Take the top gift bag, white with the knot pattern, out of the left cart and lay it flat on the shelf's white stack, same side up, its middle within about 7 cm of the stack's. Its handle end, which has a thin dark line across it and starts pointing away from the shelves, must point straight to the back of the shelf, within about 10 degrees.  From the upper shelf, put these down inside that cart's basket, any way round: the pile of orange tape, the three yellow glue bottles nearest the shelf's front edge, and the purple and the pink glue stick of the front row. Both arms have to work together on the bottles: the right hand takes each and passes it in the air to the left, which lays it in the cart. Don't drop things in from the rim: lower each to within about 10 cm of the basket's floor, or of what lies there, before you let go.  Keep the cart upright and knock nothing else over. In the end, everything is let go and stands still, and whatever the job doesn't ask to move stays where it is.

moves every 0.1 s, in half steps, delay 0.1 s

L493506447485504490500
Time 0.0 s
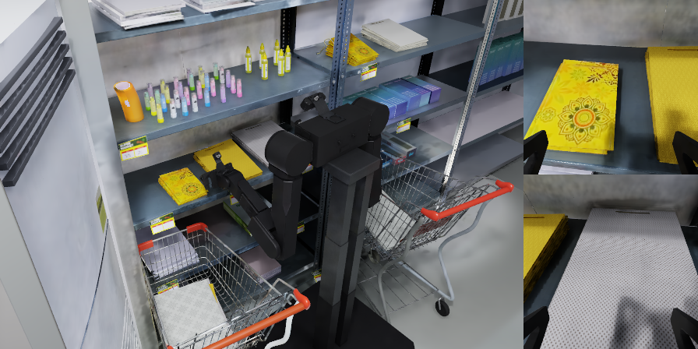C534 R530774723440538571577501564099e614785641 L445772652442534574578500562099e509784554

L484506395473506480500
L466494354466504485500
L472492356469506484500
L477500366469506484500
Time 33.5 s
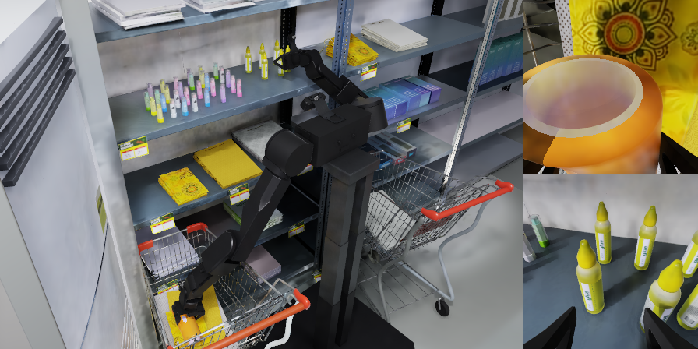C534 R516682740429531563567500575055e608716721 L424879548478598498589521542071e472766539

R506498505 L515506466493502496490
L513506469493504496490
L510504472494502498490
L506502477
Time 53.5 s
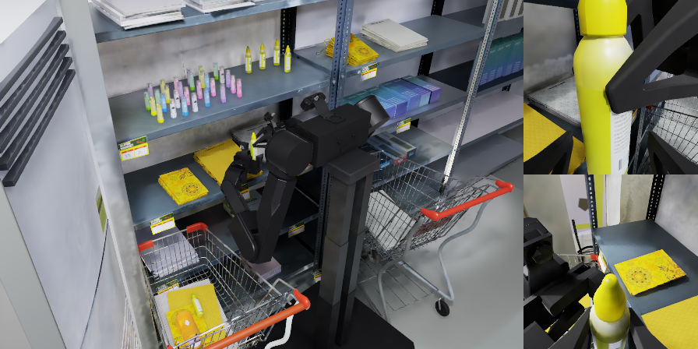C534 R488736652408531478477500597027e592757699 L493749656544500590590499456052e490778546

L500494506502500501460
L500494503502502501472
L502494501502502501473
L502496501502500501473
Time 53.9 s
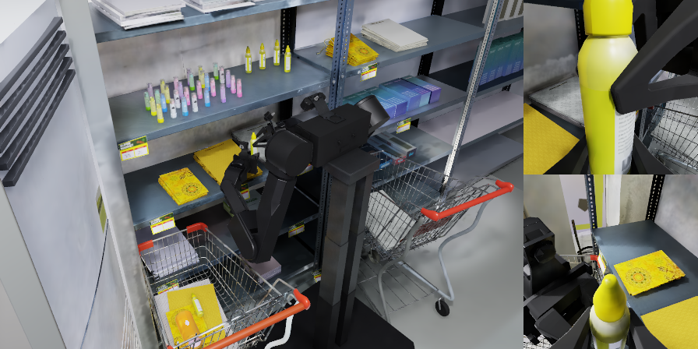C534 R488736652407531478477500597027e592757699 L493749657544500590590500456027e490778546

R500504497 L502496501
R500504497
R500502497
hold
R500502497498500499528
R500502497498500499528
R500500497500498500526
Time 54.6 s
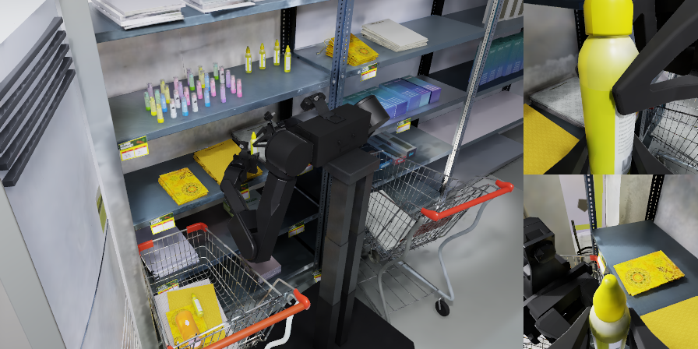C534 R488736653407531478477500597038e592757699 L493749657544500590590500456027e489778546

R500500497500498500507
hold
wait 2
R534490510
R568478518
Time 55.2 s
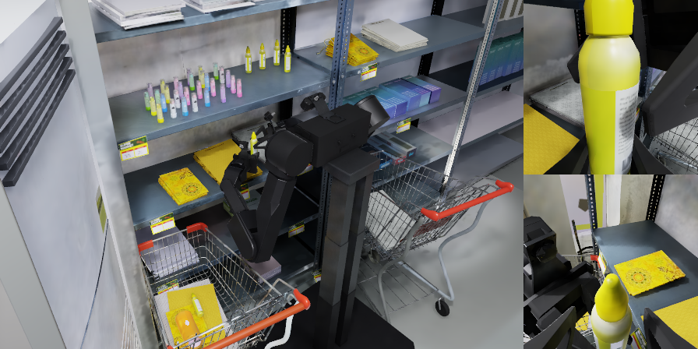C534 R489736652408531477476501597054e594757700 L493749657544501590590500456027e489777546

R590462539502506504500 L470514451489492504490
R590460545501510508500 L438528406475486508490
R580448557500518516500e603488495 L420538368467482511490
R575440573499524520500e604486488 L425542369467480511490
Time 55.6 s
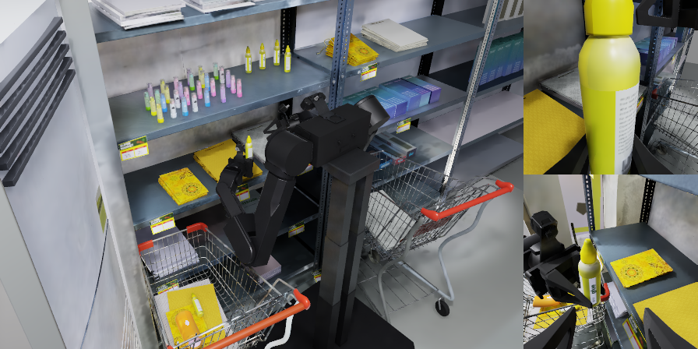C534 R504728659406528481480499598054e609752703 L485752647538511592592499462027e487773536

R568434583498528522500 L436532384471482507490
R566438589500530518500 L441534390471482507490
R568434591500532516500 L443540397468482507490
R571434593503534513500e575474485 L447544401466480503490
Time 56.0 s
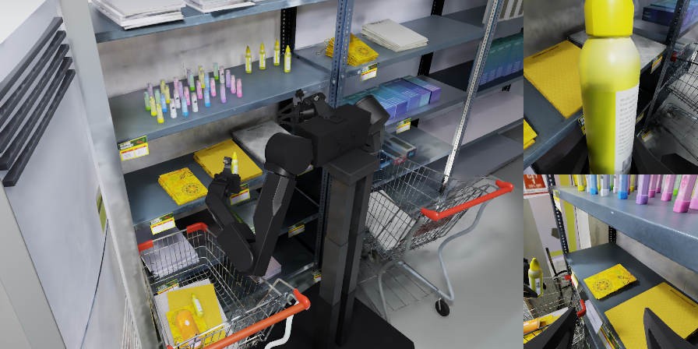C534 R516715676401514499499500600054e626748701 L471759625524532591597499475027e487759513

R577428598505538509500e570470485 L451552406464478499490
R581426602501542508500 L449558408460474498490
R581426599505542504500 L451570412457472495490
R578430594506538502500 L451578412455470494490
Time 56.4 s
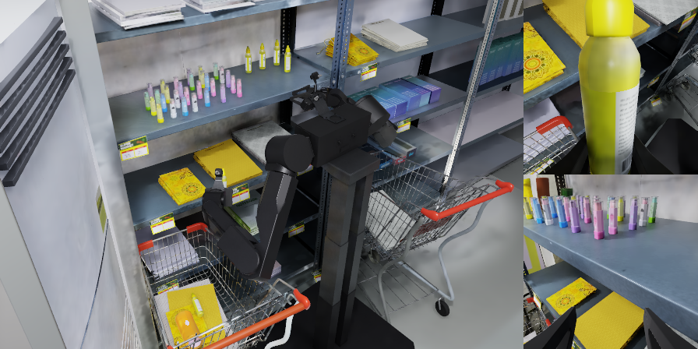C534 R531701697404507526526502596054e639741700 L461769608509555583600496492027e491749501

R559436594503536500500e522464508 L452584418451468493490e508464472
R548442605501540496500e498466522 L456586419450466492490e501472480
R520444616497540495500 L464590425452470491490
R505456624491540489500 L470598427454470490490
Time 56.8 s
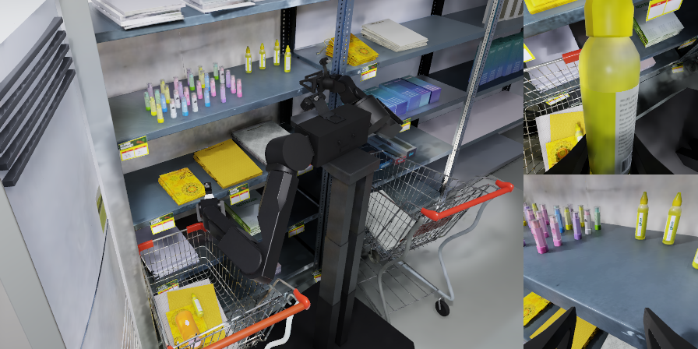C534 R542691714413510549549501587054e643733702 L450784593493578562598495517027e492744497

R494466625489538485500 L474608431457472490490
R494470628487540484500 L476608441462476492490
R491472629486540483500 L481610458468478494490
R490470627484538484500 L481612466471482494490
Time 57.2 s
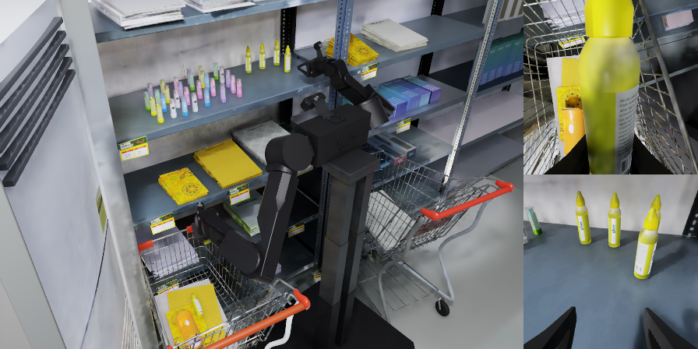C534 R542684737431523569571500571054e634721712 L445803581487593534594500535027e492746499

R488484579491522492500 L492618475477486494490
R493496536496508499500 L494622476480490496490
R499504507e513476500 L503634484483494496490
R499504502e516470500 L506646487484496497490
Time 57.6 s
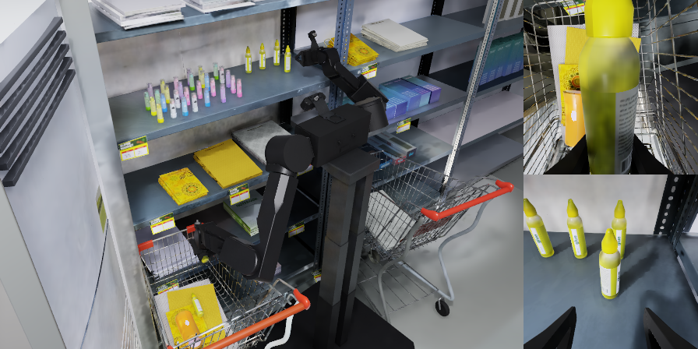C534 R540681750442531575579501561054e628714717 L442825577484597519591507541027e491755506

R506498502 L509654489484496497490
R512488505 L513658485483494496490
R503492503 L511658483483496496490
Re513474500 L510658482483496496490
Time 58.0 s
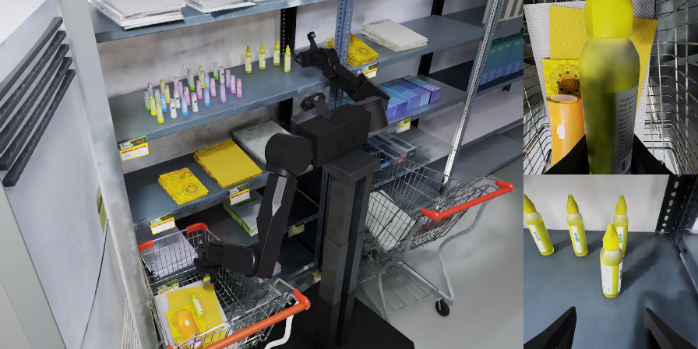C534 R540682751442531575579500561054e629712717 L442852578482598511591512540027e490765518

Re514472499 L510644479484494494490
R504502501 L512632476485494496490
R498504499 L512610473488496495490
R495504496 L514596470490496494490
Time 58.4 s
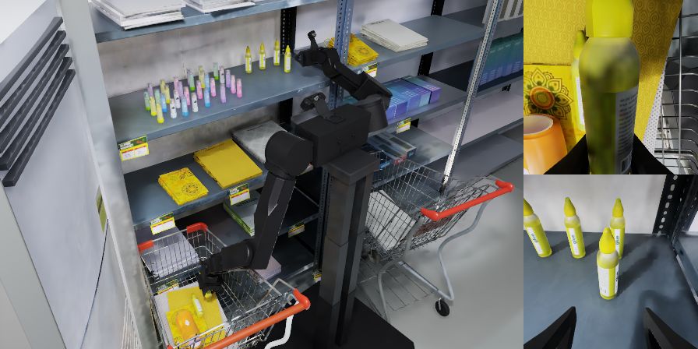C534 R541681751443531576580500560054e631709716 L442877579481598506591515540027e486772535

R495504496 L509556471491496495490
R497504497e506486500 L510526472491496495490
Re506486500 L508508478
R506496502 L504506483
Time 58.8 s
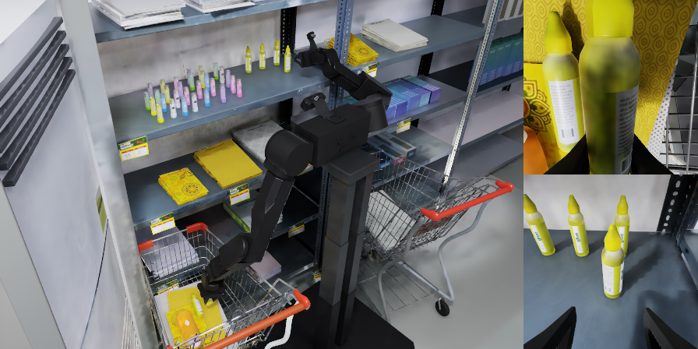C534 R540683751442532575579500561054e631708717 L443886577482598503590515540027e483774545

R504496501 L503504484
L504504483
L502502488
L505504491
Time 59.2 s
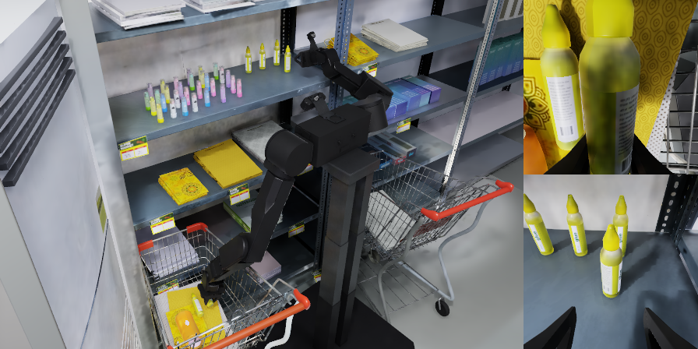C534 R540682751442531575579500561054e632708716 L443886576483598502590515540027e483774545

L506504492
L504502493
hold
hold
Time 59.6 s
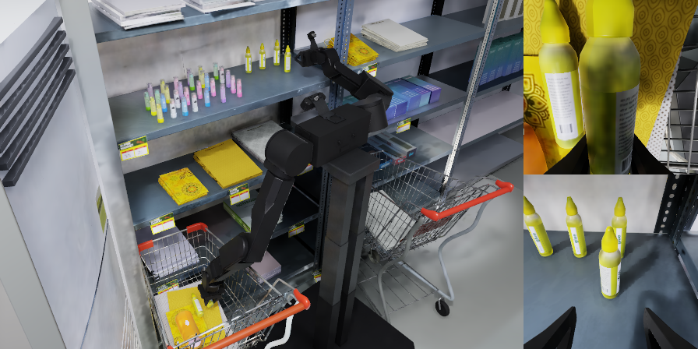C534 R541682751443531576580500560054e631708717 L443886576483598502590515540027e483774545

R477512530 L500500500500500500515
R453524559 L502500501500500500515
R442540579493502499500 L506442500500500500514
R434546575490502499500 L508384499
R444542570493502499500 L499342507512504505520
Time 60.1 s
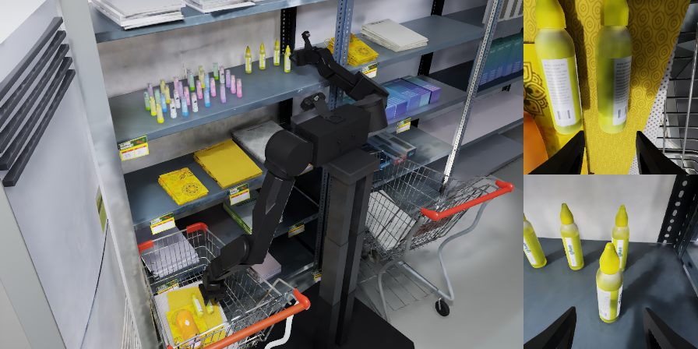C534 R534684760442529576579499561054e627709718 L446882574486599497590514540040e485773540

R449538567 L486318520516504506520
R470526542 L479304532525504508512
R483516520 L481302531528506508500
R491506505 L485310521526508506500
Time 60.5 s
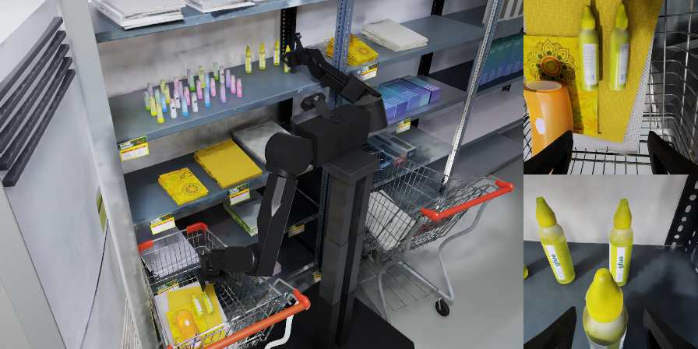C534 R527689770443530576580499560054e620711720 L446856573487599504590510543059e491765519

R490504502 L480324520526508506500
R489506501497500500460 L483342520525506505500
R489504501497500500460 L490350515522506505500
R490504499499498502460 L500364518525510505500
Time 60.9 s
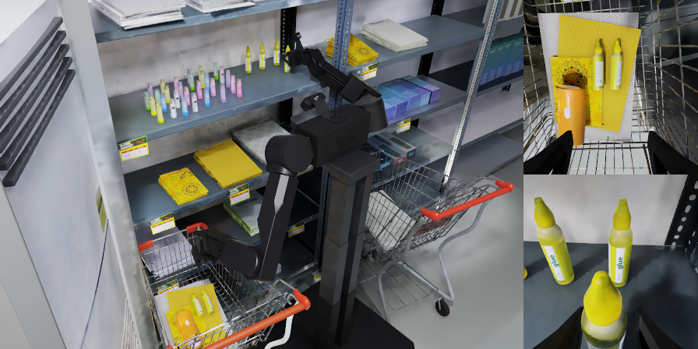C534 R527689770443530576580500560035e620711720 L444825575487597520591504542059e492754505

R496502499500500500473 L507372526527514505500
R506478490500500500473 L517382533531516503500
R512446479500498500473 L523384541535520506500
R523442441506490508490 L535392548537524505500
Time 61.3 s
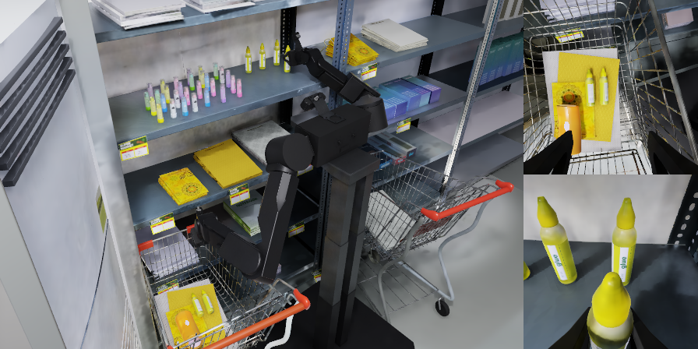C534 R526688769443533575580500560028e620711720 L446802581490591540594495534059e493745498

R533452408513482513490e547518485 L542396556541528503500
R546480371515472513490e571540471 L548406561544530503500
R549504361514470512490 L549414562545530506500
R551504349517468511490 L554420563544530503500
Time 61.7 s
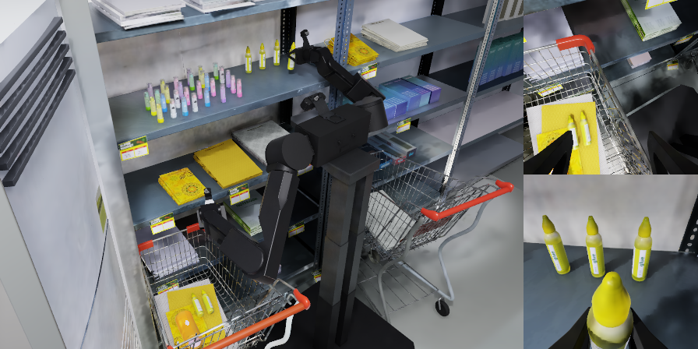C534 R531681752431524568571504571027e626713717 L454784593499575566599489513059e494742495

R550494347518468513490 L554422566544530503500
R549498348517470511490 L551420569547530503500
R544504349515470510490e554542457 L550416574550530503500
R512526361512468507490e523558467 L555420572547530503500
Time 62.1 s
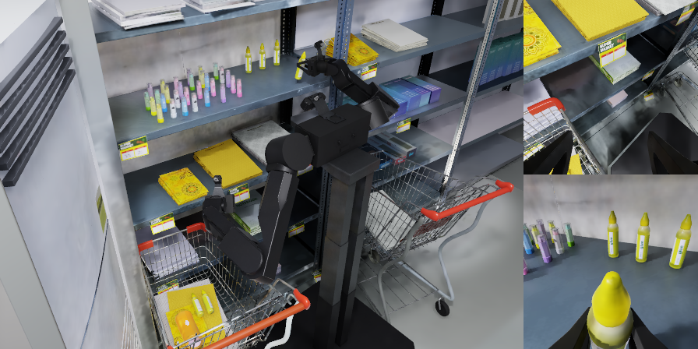C534 R539680725416511553554503584027e639720710 L464770604514551585599490489059e493745497

R482546372508466506490 L555420572548528501500
R446574384502462501490 L555424578547526500500
R431588390500462497490 L554430579543524499500
R423598396497462495490 L553442583535522498500
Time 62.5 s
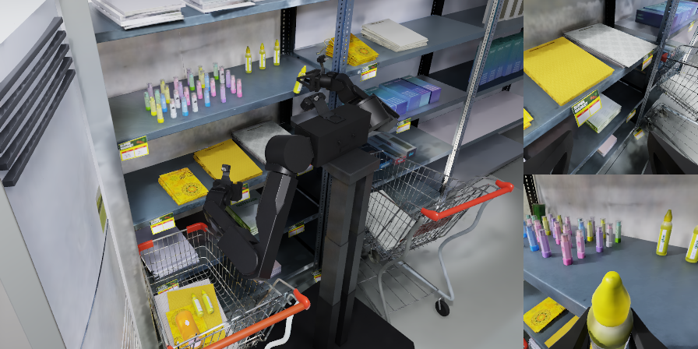C534 R534689702406505534534499594027e638731706 L474757618531524592595496469059e490754506

R420598393497460495490e429590479 L550450584529518496500
R420598396496462492490e423592474 L549460588526514493500
R416598401492466491490 L548464590525512492500
R416596414493470486490 L528476557517508496500
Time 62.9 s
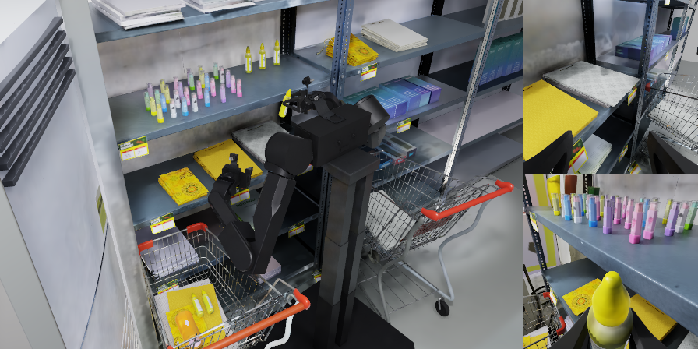C534 R518706681401507508508497600027e624746703 L484749634542505590591499458059e486765521

R420596415496472483490 L505492522506502500500
R422590422498476480490 L492504504
R422586422498478477490e410544474 L493502502
R417580422501478477490e401540472 L494502500
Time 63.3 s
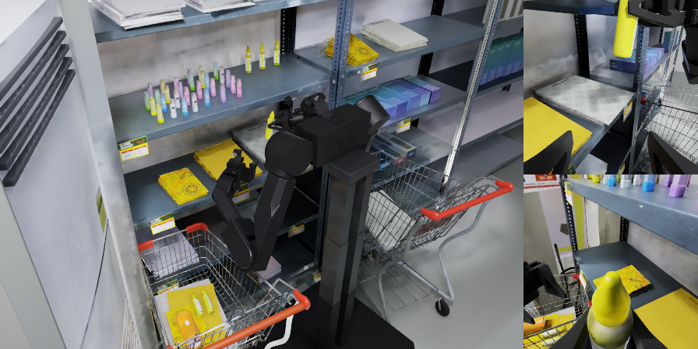C534 R502724664402519489488498599027e608755700 L488747639545499589589499455059e487769528

R411576420501478477490 L492500501
R444548455502488486490 L494500500
R478518489 L494500500
R501502511 L496498502
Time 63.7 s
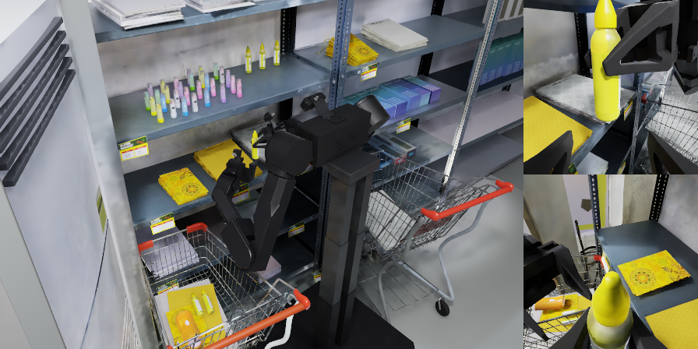C534 R488736651408531477476501597027e592761696 L487747639545500589589500455059e486769528

R504498508 L496498502
R504498508
R505498507
R504498508
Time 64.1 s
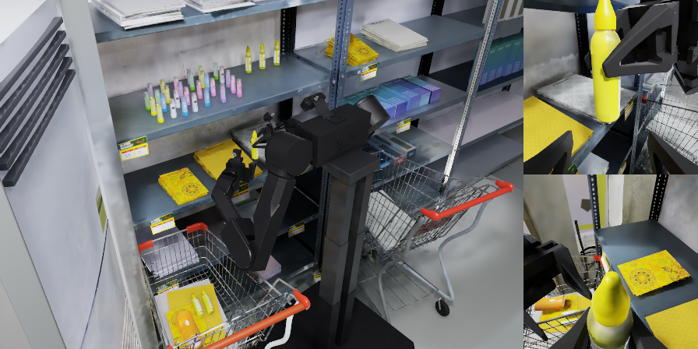C534 R488736651408531477476501597027e592761696 L487747639545500590590500455059e486769528

R504500508
R502498504
hold
hold
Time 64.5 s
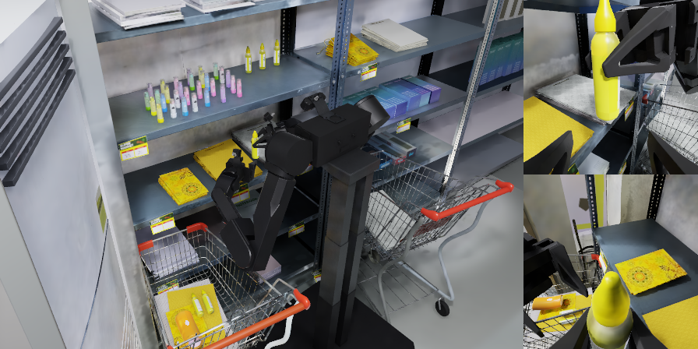C534 R488737652408531478477501597027e592760696 L487747639545500590590500455059e486770529

hold
L516500534
L530502570
L549492591505504497500
L553494592504504495500
L534498552503504497500
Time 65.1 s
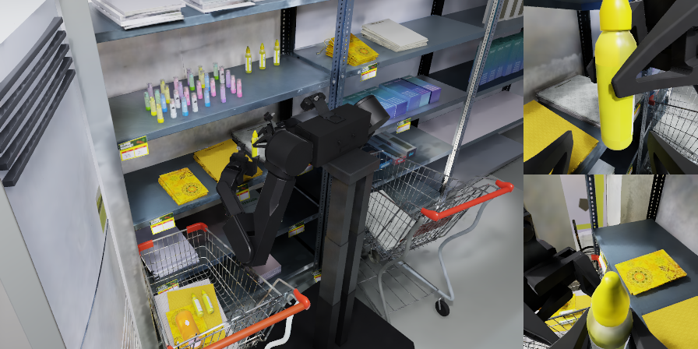C534 R488736652408531478477501597027e592760696 L490748652543502590590502457059e486774540

L520496520504504495500
L508504499
L506504500
L507504498500502497460
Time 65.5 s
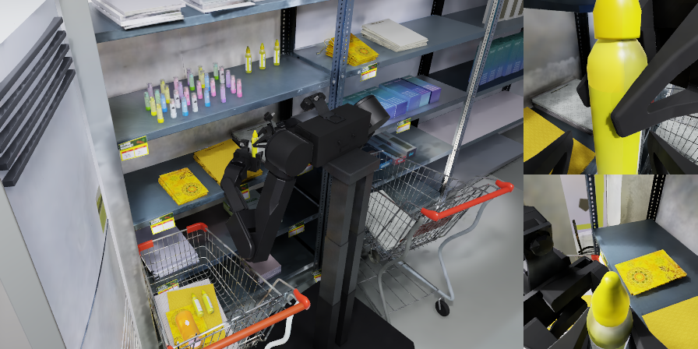C534 R488736652408531478477501597027e592760696 L493747657543500590590501457059e488777546

L508504499500502497460
L506504500498502499460
L502502501498500499473
L501502498498500499473
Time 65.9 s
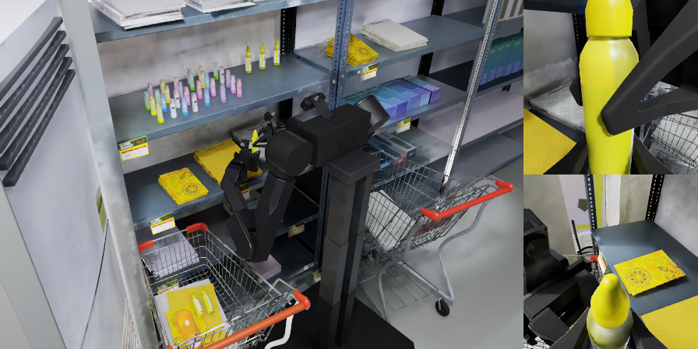C534 R488736652407531478477500597027e592760696 L494747657544500590590502456028e487777546

L501502498498500499473
hold
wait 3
R501502498500500500528
R501500498500500500528
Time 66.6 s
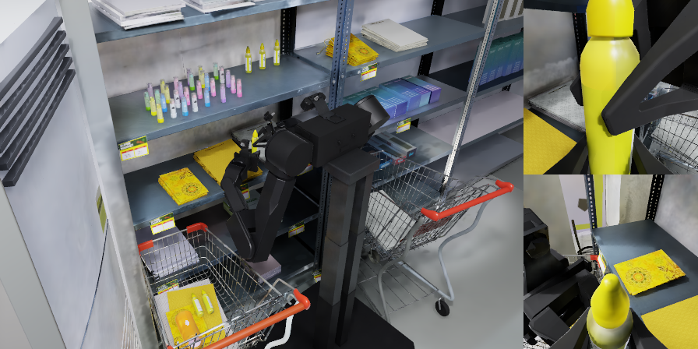C534 R488736652407531478477500597028e592760696 L494747657544500590590501456027e487777546

R501500498500500500526
R499502502501500498507
hold
hold
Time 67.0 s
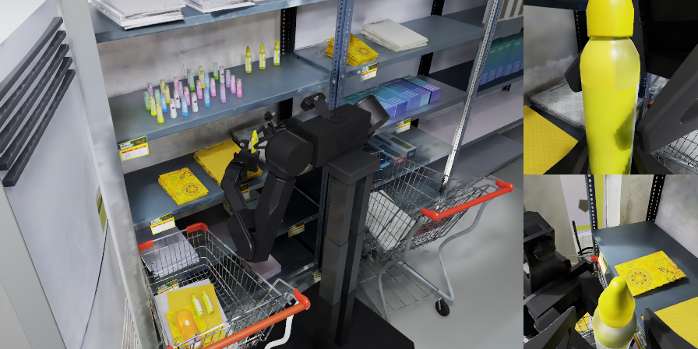C534 R489736652407531478477500597054e593760697 L493747657544501590590500456027e488777546

hold
R531490510
R565480518
R586478531500504503500 L469514453489492504490
R585486532500510503500 L438528406475484508490
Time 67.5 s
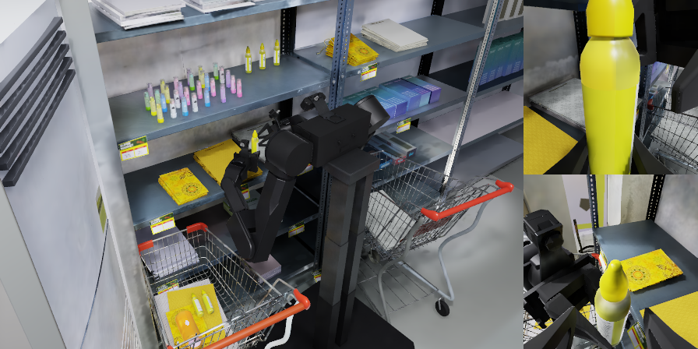C534 R495733655407531478477499597054e599759698 L493748656544501590590499456027e487776543

R583512538497518500500e610506478 L418538374467480514490
R581520547497524503500 L424524376470482517490
R578538563497532503500 L429520383472482515490
R577546567500536503500 L430526384471482512490
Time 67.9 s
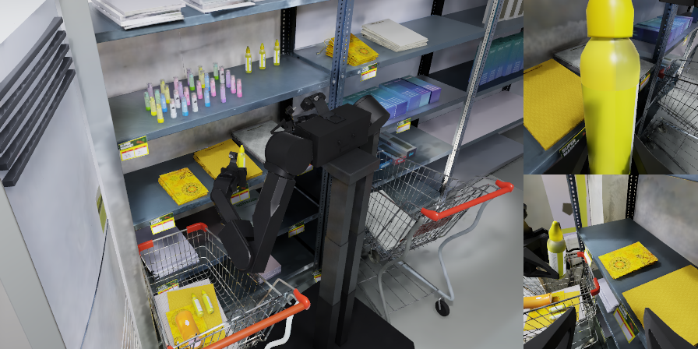C534 R510734665404527491491499600054e620757695 L478756634531523592595496469027e486764520

R574550567499536502500 L435536388468480510490
R572550563497534500500e608490437 L438544390467478509490
R571548568500536500500e598488433 L442556391462476505490
R573550569497538503500 L441566390459474502490e531434438
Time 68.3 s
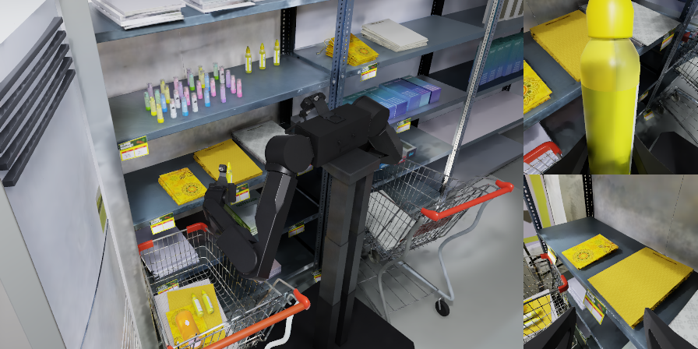C534 R524741679404523516516498599054e642754686 L466764611517545588598496483027e490749502

R573556572497538500500 L444576393457470498490
R573558572498538499500 L445584391454468498490
R545546546498524496500 L451586396456468497490
R518530515498508493500 L454586396456468497490
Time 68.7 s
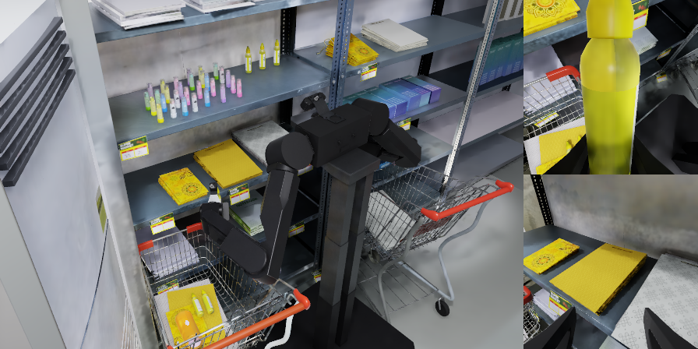C534 R536747691409518538539501592054e655751676 L456779590502569572600493504027e496739492

R505512504 L458588397457468495490
R505508504 L461590397457468492490
R505508504 L464596402460470495490
R503508505e502506488 L471604407461474496490
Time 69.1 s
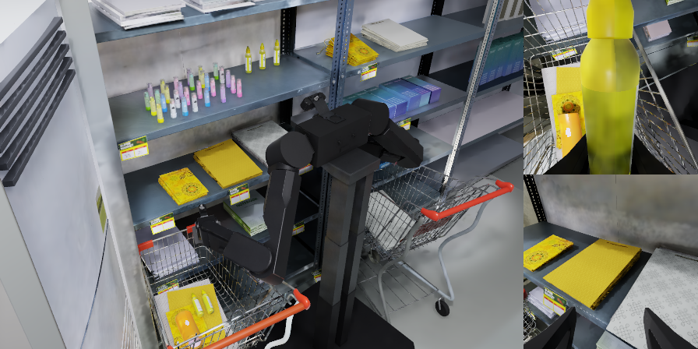C534 R537749692410519540541501591054e657750675 L448796570491588547596496527027e500736490

R503508503e503508487 L487616419465478494490
R503508503 L488618430470482496490
R500506497 L491622451476486498490
R498504496 L494626461479490500490
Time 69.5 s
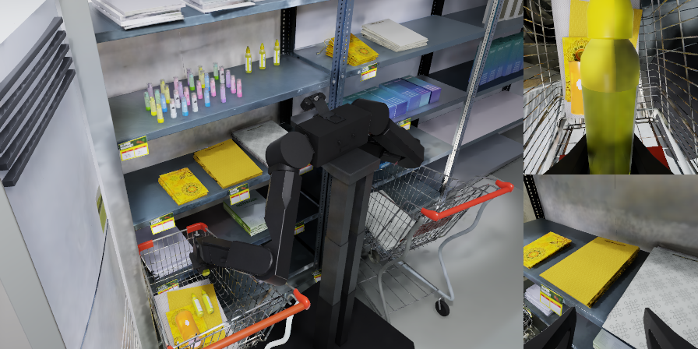C534 R538749693411520540541499591054e657750674 L445818553488597522592503539027e501740492

R498502496 L506636468483492499490
L511644468483496499490
L512646471483496499490
L510646469482496500490
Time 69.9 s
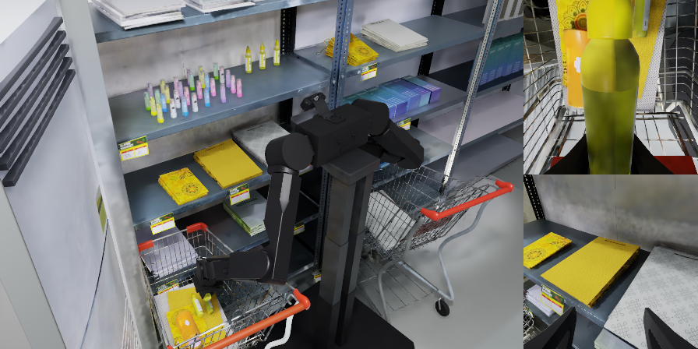C534 R538750693411520540541500591054e657751674 L446844545486599509591510541027e500750499

L512648471482496500490
Re499508489 L514648470481496497490
Re500508487 L513636475484496497490
L508622478486496498490
